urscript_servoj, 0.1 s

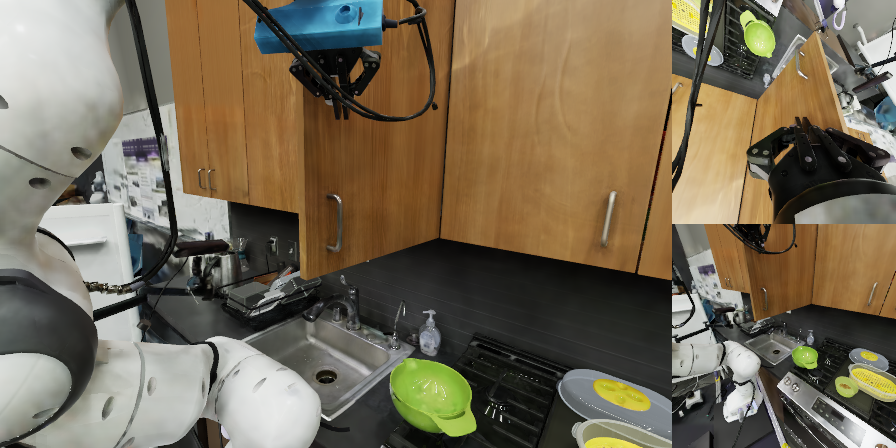R joints 20 -60 -15 -99 15 76 -31, 179 22 796, 46 51 -73, -74 67 0, 10. Camera -97 -447 722, 48 85 -20, 87 -49 0
servoj([0.3570, -1.0425, -0.2627, -1.7274, 0.2545, 1.3329, -0.5493])
rq_move(226)

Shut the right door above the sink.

servoj([0.3585, -1.0259, -0.2031, -1.7413, 0.2976, 1.3752, -0.5248])
rq_move(227)
